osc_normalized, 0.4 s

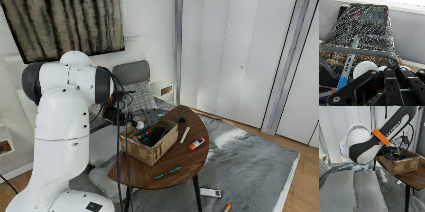R 419 155 159, 6 -99 -12, -98 -8 16, 5. Camera -52 -343 590, 72 53 -45, 57 -82 -5

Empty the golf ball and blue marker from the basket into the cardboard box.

[0.002, 0.005, 0.007, -0.041, -0.003, -0.005, 0.99]
